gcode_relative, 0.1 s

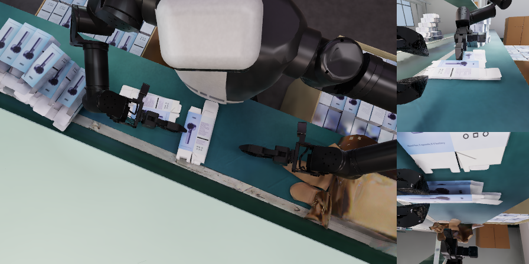R 170 -63 36, -13 93 -34, -4 34 94, 15. L 159 175 99, 13 -92 -37, -5 37 -93, 35. Camera 322 58 1015, -17 -6 -98, -38 93 0

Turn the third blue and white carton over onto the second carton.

T1 G91 G1 X0.6 Y-1.5 Z-3.5 A-4.0 B-0.5 C-0.1 S16.0
T2 G91 G1 X0.0 Y0.0 Z0.0 A0.0 B0.0 C0.0 S34.3
